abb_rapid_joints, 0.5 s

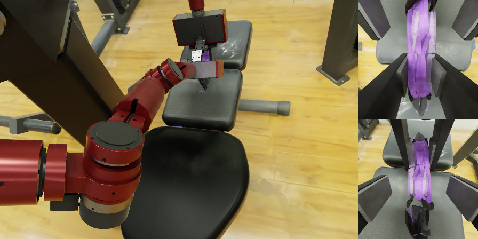R joints 145 -93 -23 64 39 -18 -149, 364 38 71, 22 65 -72, 95 -31 1, 78. L joints -109 -111 137 -62 -14 81 59, 380 84 65, -8 -27 -96, -95 32 -1, 25. Camera 381 -587 689, -15 59 -79, 96 -12 -27
T_ROB_R: MoveAbsJ [145.1,-92.9,-23.0,64.1,38.6,-17.7,-149.4], vmax, fine, tool0;
T_ROB_R: g_MoveTo 77.7;
T_ROB_L: MoveAbsJ [-109.5,-111.4,136.5,-61.7,-14.1,81.4,59.5], vmax, fine, tool0;
T_ROB_L: g_MoveTo 25.3;

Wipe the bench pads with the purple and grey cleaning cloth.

T_ROB_R: MoveAbsJ [145.1,-92.8,-23.1,64.1,38.6,-17.7,-149.3], vmax, fine, tool0;
T_ROB_R: g_MoveTo 0.0;
T_ROB_L: MoveAbsJ [-109.5,-111.4,136.5,-61.7,-14.0,81.4,59.5], vmax, fine, tool0;
T_ROB_L: g_MoveTo 0.0;
